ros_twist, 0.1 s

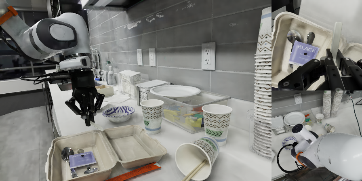R 391 -15 89, -5 -20 -98, 100 4 -6, 13. Camera 151 -544 307, 63 75 -21, 75 -66 -7

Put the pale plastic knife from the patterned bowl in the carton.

twist: {linear: {x: -0.096, y: -0.077, z: -0.001}, angular: {x: -0.07, y: -0.04, z: -0.57}}
gripper: {position: 0.000}
